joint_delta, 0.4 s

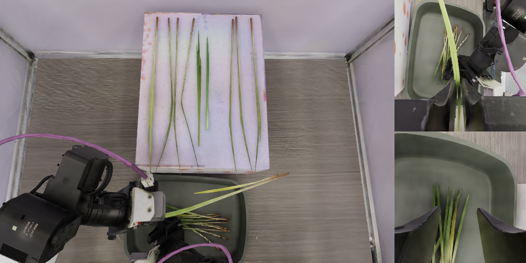R joints 67 95 49 11 2 -37, 188 90 81, 33 74 -58, 87 0 50, 51. L joints -23 96 108 -87 51 48, 236 78 294, -15 -78 -61, -95 -5 30, 6. Camera 298 -5 851, 21 -2 -98, -1 -100 2

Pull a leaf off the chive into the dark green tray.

R519392484394497520501 L496486480525485510497
